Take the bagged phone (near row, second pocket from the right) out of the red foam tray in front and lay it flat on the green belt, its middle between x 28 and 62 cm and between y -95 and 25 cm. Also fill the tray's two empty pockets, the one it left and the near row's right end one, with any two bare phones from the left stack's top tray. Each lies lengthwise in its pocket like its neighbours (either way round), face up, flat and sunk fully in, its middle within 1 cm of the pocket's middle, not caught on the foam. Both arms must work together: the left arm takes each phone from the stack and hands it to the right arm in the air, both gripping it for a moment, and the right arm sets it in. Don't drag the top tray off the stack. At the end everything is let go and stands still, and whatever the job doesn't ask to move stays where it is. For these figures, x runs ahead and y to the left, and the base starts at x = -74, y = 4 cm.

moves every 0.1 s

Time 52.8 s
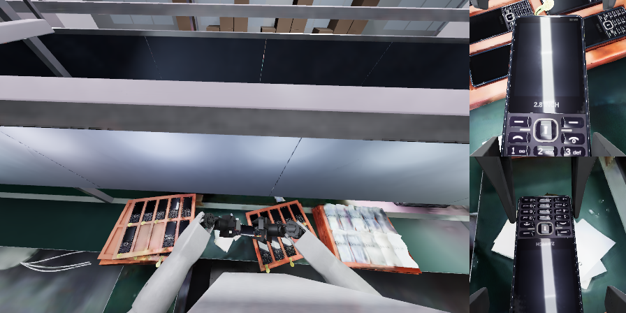C551 R524701283419557511515503599071e618637186 L506708285570571495489504401055e425645191 E500551

R497510500
R497512501500498501500
R497510501
R499508502
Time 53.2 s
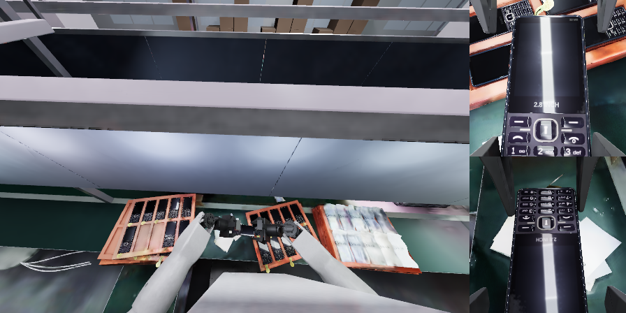C551 R523706283418557509513503599071e616639188 L506708285570571495489504401055e425645191 E500551

R499504501
R499505500501499501500
R499506499
R499508500
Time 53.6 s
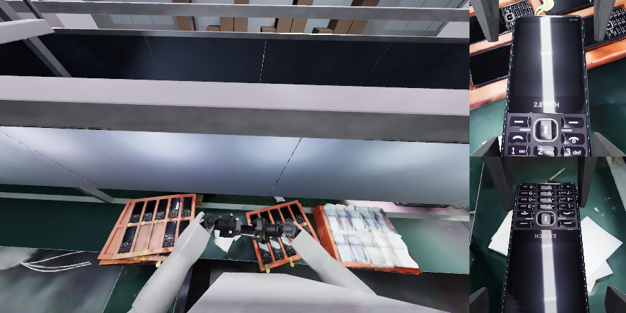C551 R522708283418556509512503599071e615639189 L506708285570571495489504401055e425645191 E500551

R498506500500499500500
R499503500500499501495
R500500502500500501495
R501500501500500500492
